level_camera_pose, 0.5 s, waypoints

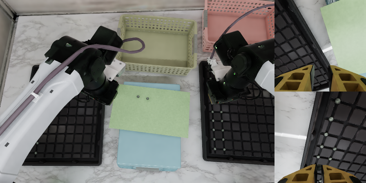R 249 589 171, 2 100 -7, 97 -1 23, 7. L -105 547 171, 1 100 3, 89 0 -46, 18. Camera 694, -1 95 32, 100 1 0
R562647293502600493597499523007 L474637293501600503589500454018

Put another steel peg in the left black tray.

R571654294500600499600500508003 L490639296500600500584500446018
